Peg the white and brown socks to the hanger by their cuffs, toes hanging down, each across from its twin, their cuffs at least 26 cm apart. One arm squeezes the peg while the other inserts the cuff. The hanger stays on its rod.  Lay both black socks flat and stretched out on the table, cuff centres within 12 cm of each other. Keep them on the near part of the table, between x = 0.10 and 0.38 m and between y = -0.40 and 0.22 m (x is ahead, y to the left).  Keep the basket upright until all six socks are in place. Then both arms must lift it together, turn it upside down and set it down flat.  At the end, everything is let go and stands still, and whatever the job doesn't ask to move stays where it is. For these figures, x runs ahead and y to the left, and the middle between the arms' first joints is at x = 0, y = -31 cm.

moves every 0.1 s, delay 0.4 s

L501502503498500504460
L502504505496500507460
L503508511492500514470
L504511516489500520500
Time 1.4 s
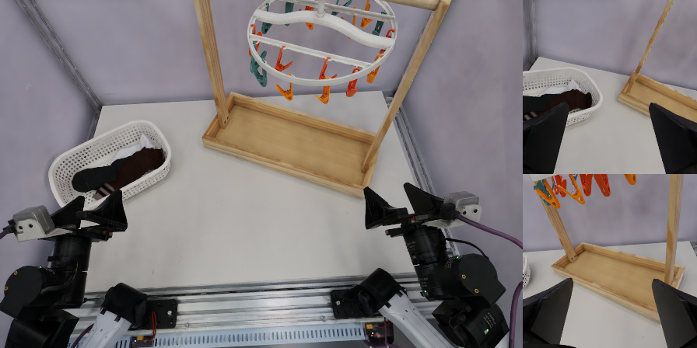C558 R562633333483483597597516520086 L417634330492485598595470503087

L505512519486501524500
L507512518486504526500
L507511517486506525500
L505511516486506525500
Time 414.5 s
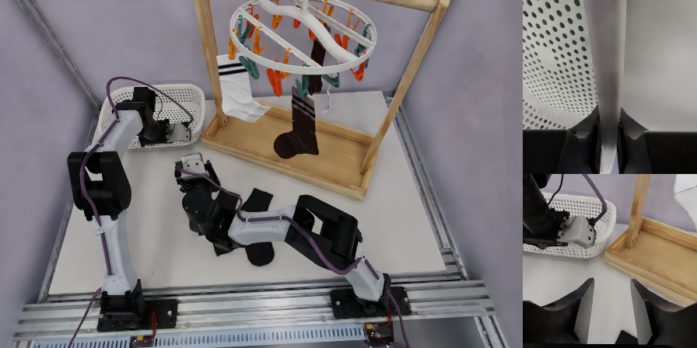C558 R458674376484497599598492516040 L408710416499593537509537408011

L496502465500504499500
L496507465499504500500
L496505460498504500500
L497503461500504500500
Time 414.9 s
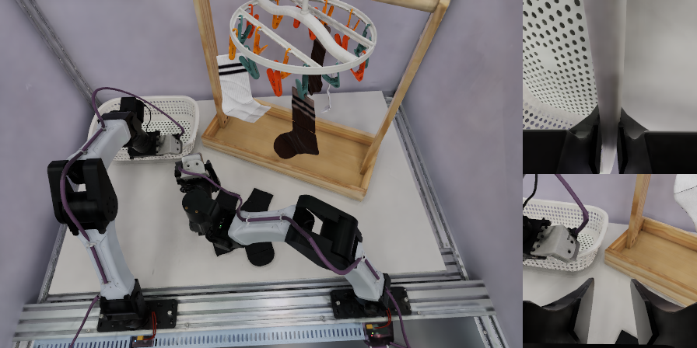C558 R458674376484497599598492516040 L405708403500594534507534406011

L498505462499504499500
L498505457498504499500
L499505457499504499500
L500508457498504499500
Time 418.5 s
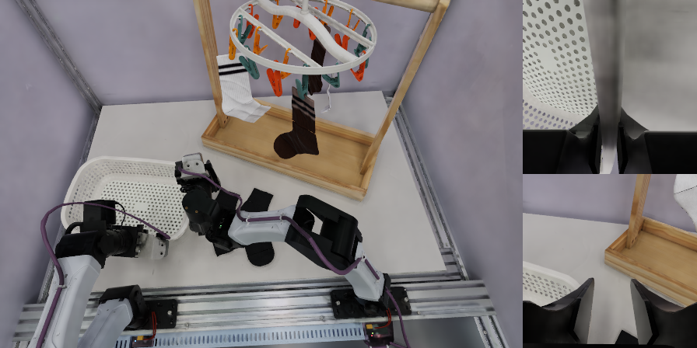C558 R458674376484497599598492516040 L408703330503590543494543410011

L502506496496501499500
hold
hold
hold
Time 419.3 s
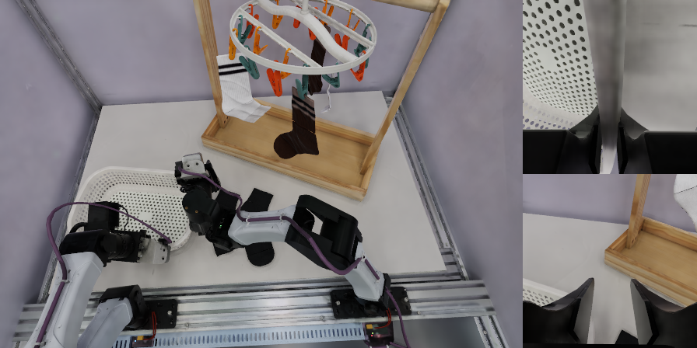C558 R458674376484497599598492516040 L409708326506594534494534406011

L500499500501500500528
hold
L500500498
L500501498
L500501497
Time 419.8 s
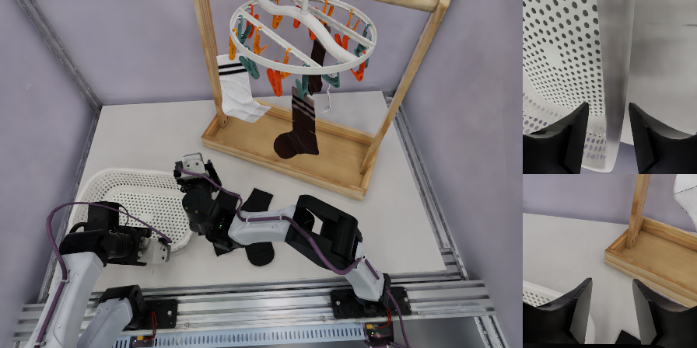C558 R458674376484497599598492516044 L409708327506593535494536407044

L500502497
L500502497
L499494495
L499486493
R499502499497501501500 L497472492
R499504497493501502500 L496458493499500501500
R499508494486502503500 L490456505497499502500
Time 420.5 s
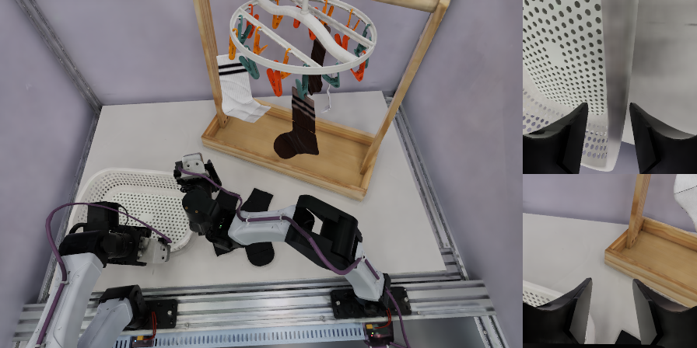C558 R458674376484497599598492516044 L409707327506593536494536407045

R498506491481503505500 L486463513494499503500
R498500490480504508500 L482479524489499504500
R500497489481505508500 L479490532487500505500
R502503487481505507500 L477492538488500507500
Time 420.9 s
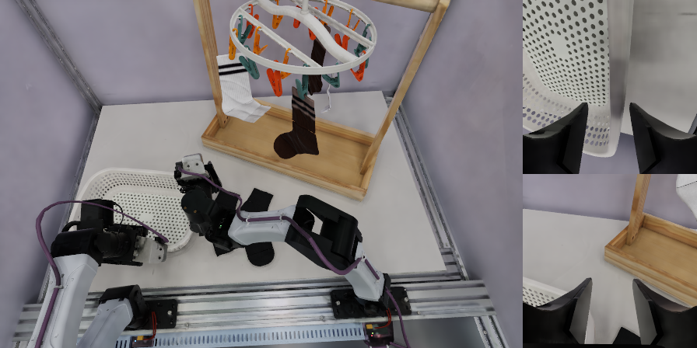C558 R458677375484500599598491516044 L409700326506593536493537407045

R503506489486503503500 L480492528493499507500
R502508489486503503500 L480490530495499508500
R502508489485502503500 L479491531495499508500
R499505489484503505500 L476488541494499509500
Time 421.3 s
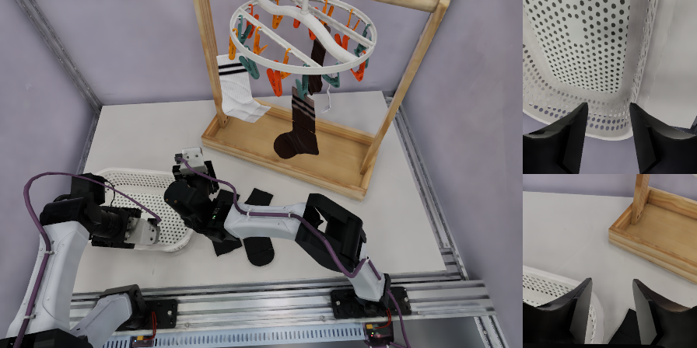C558 R457678374487516598599498514044 L405694333506596526492527404045

R499505491487502504500 L478492532494499508500
R500512491486503502500 L480496530493498509500
R501520491484503501500 L482494530493498509500
R499520491483503501500 L481492540492498510500
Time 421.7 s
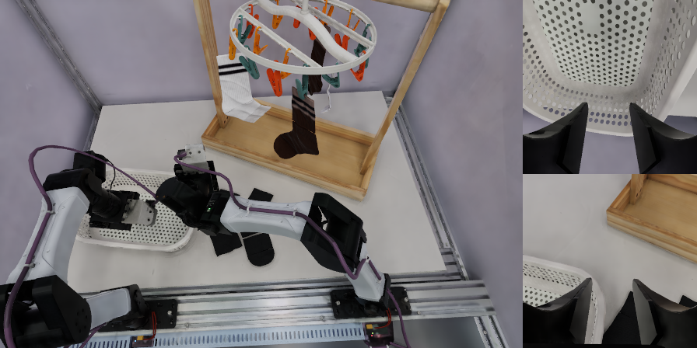C558 R457680371489529595599502511044 L401692344503598520491520402045

R500517492486503501500 L484496530493498509500
R502519492485503500500 L488499527492498509500
R502520492485504500500 L491497526491498509500
R500520493483504501500 L491495537491497510500
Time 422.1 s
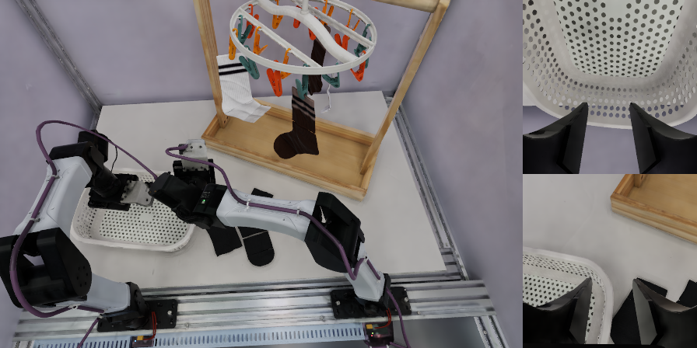C558 R456680368488540591599508509044 L396692355498599513491512401045

R501517494486504501500 L491498529492497509500
R501518493486504501500 L491501524491496510500
R501519492485504500500 L492498522490496510500
R499518492485504501500 L492496528491497510500
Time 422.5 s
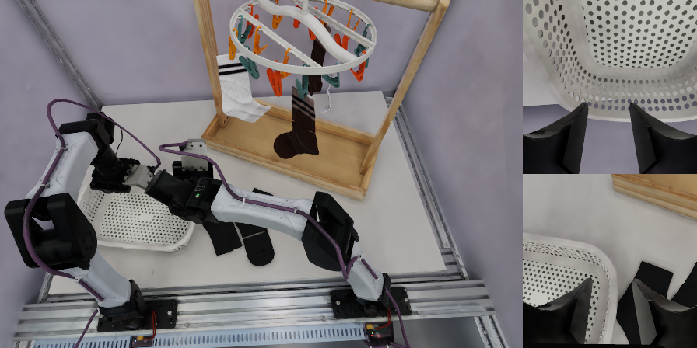C558 R455683365488551585599511507044 L394693367494600506489506401045

R500518493486504501500 L493499525491497509500
R500521490484504500500 L493499507491497508500
R499521489483504501500 L493496495493497507500
R496520489483504501500 L493493489495497506500
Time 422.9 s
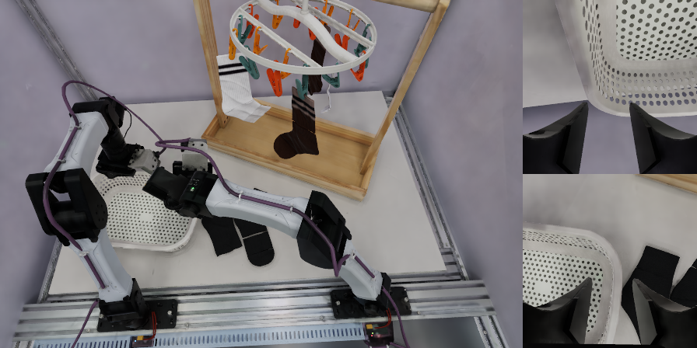C558 R454686363489560579599514504044 L393694377489599501489500401045

R501519491487504500500 L494493491496498505500
R502517492488504499500 L494493493498498505500
R503515493489503499500 L494493495498498505500
R500513494489503500500 L495494496499498504500
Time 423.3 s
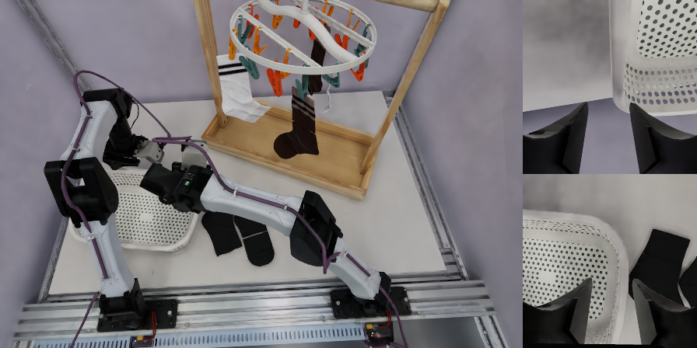C558 R451690360488571570599517499044 L392696386486599495490494401045

R500514494490503500500 L497495498499499503500
R501515494490504500500 L498498499
R501515494490504499500
R502512496492503499500
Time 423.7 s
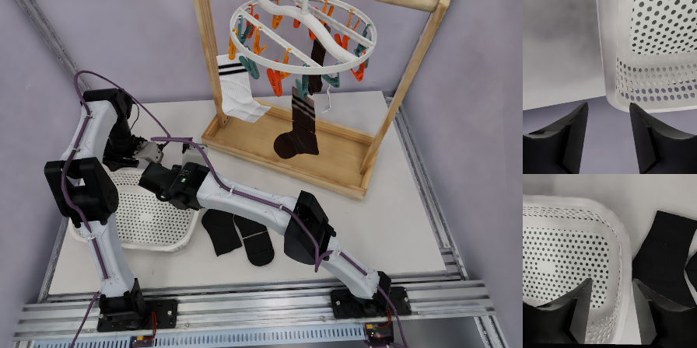C558 R450693357488578562598518496044 L392695384484598493491492401045

R503509499495503499500 L500502501
R506508499497502498500 L501502501
R505506501498502498500 L501502501
R505506501498502497500 L501502501
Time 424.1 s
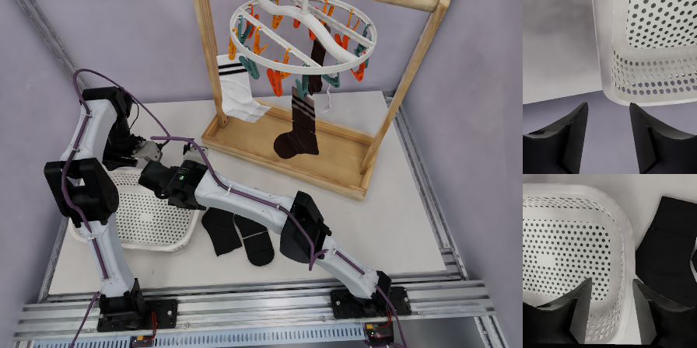C558 R449695355488582556598519493044 L391694384482598492492491401045

R506506501498502497500
R505505501499502498500
R503505501
R502503501
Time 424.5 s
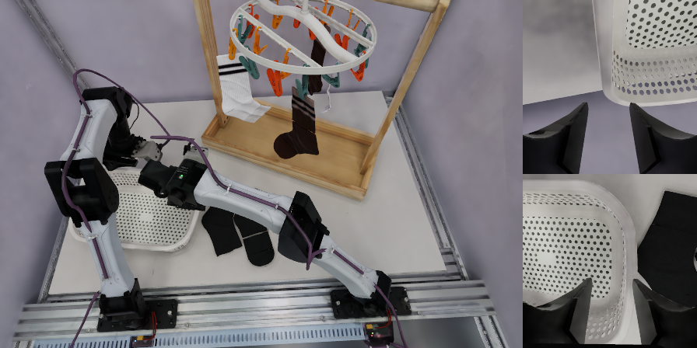C558 R449696354488584554598519492044 L391694384482598492492491401045

R501503500
R501503500
R501503500
R501503500
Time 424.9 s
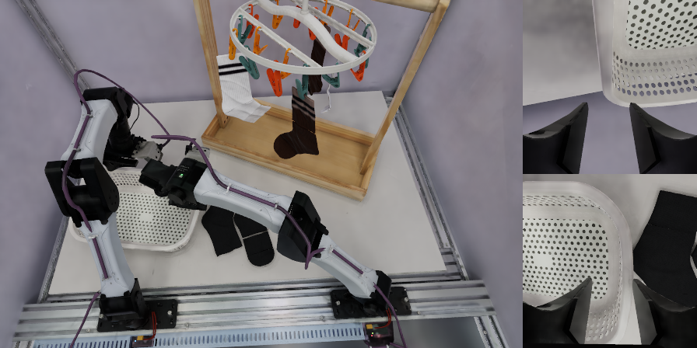C558 R450696355490584553598518491044 L391694384482598492492490401045

R501503500
R501502500
hold
hold
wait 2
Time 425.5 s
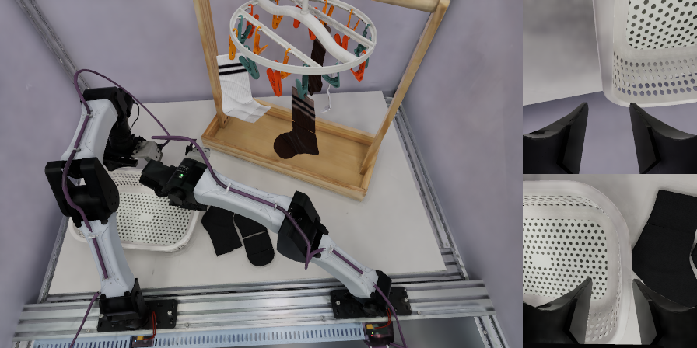C558 R450697354490584553598518490044 L391694384482598492492490401045

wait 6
R501508501 L502509498498501499500
R503516501500501500500 L504517497496501499500
R503522502 L504525495494502498500
R499509505502502504500 L504531494493502498500
R494498509504502507500 L503531494494502498500
R493491509504502508500 L503526496496502498500
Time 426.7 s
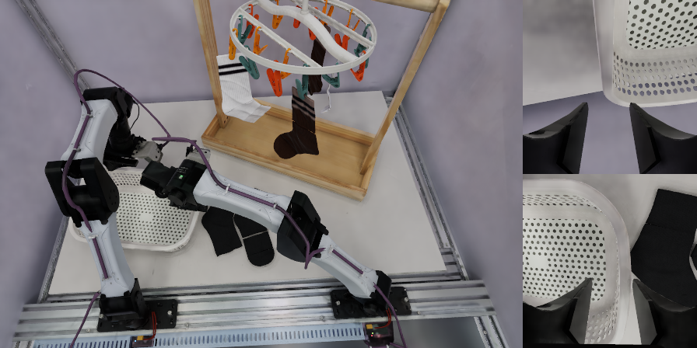C558 R450698354491585552598517490044 L391694384482598492492490401045

R494486509504502508500 L502521497498502498500
R495485508504501507500 L502518498
R495485507503501506500 L502517498
R495485507503501506500 L502516498
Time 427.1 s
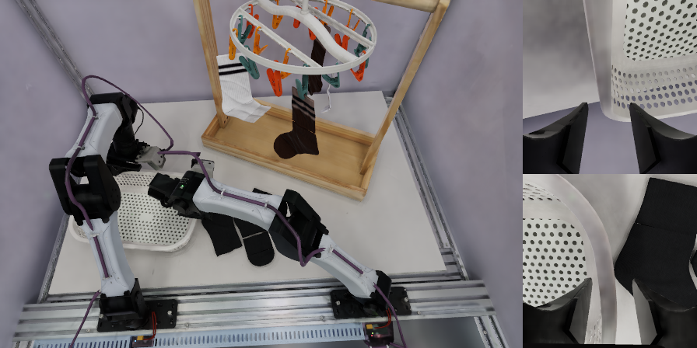C558 R453712354497587550599510489044 L392700382482598487492486401045

R496486507503501505500 L501515497
R497489506503501505500 L501515497
R498488505502500504500 L501512497
R498486504502500504500 L501509497
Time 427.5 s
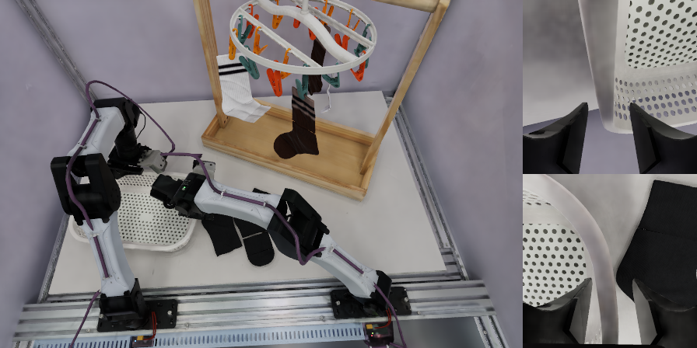C558 R453715355495586551599512489044 L392704382482597487492485401045

R497482504502500504500 L501508496
R497482504502500504500 L501507496
R497482503502500503500 L501506496
R497482503502500503500 L501506496
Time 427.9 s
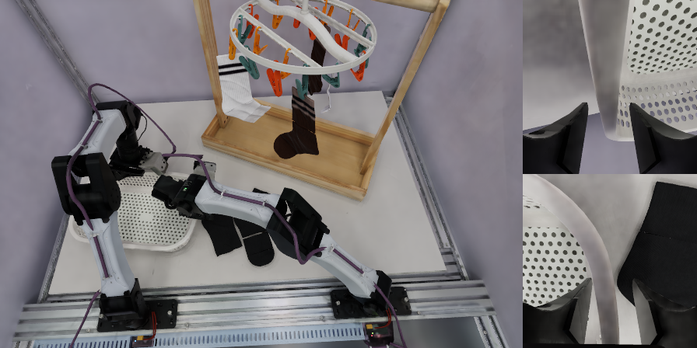C558 R452717356495586551598513488044 L392707383482598487491486401045

R497482503502500503500 L501505496
R498483503502500503500 L501503497
R498484502502500503500
R498489502
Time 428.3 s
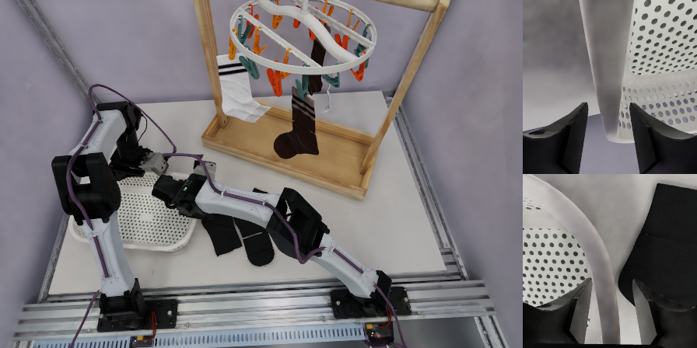C558 R452716356494586551598514488044 L392707382482598487491485401045

R499496501
R499502500
R501506499
R501506499
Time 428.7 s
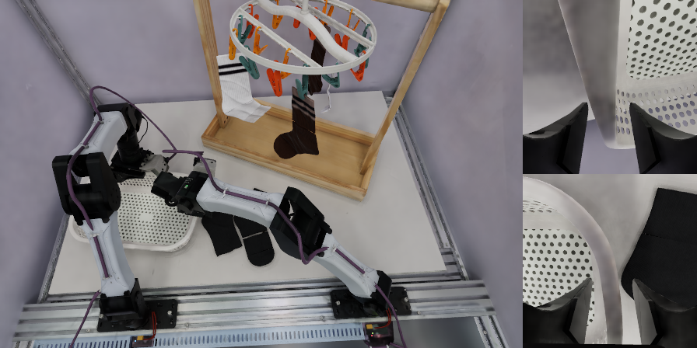C558 R452712357492585552598517488044 L392709382483598486489484402045

R501506499
R501506499
R501506499
R501506499
R501505499
R501505499
R501505499
R501505499
R501505499
R501505499
R501505499
R503506499499500499464 L500499501500499501462
R504507499499500499464 L500500501500499501462
R504506499499500499473 L500500501500499501472
R505505499
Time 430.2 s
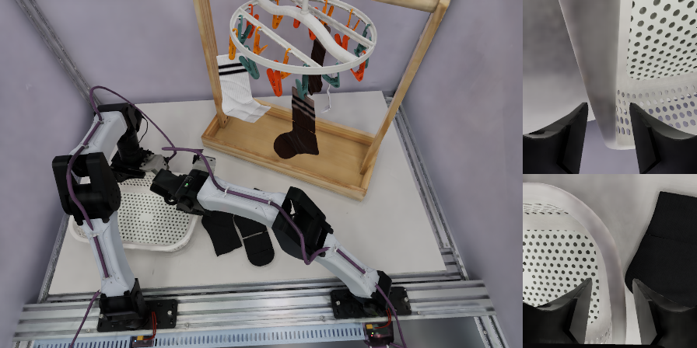C558 R451710357491584553598518488044 L392709382484598486489484402045

R505505500
R505505500
R505505500499501499504
R505505500
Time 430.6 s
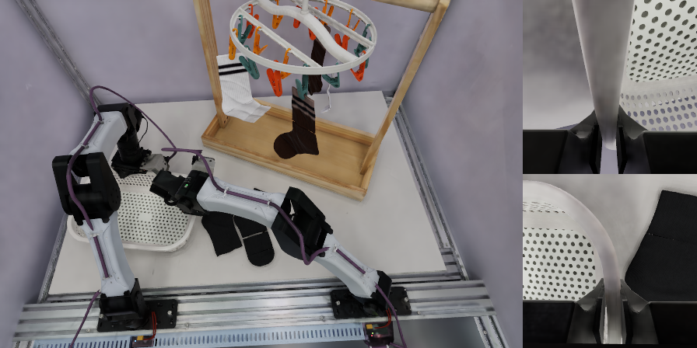C558 R451711357491584553598518489012 L392709382484598487491485402010

R505505500
R505505500
R505496500 L500492501
R505487501498501498500 L500484501498500500491
R506476504502501498500 L501469504504500499491
R506466507505500497500 L502457505511500498491
R507464509509500496500 L502450506517500497491
R507461513513500496500 L502441509523500496491
R506461516515500496500 L502436513527500496491
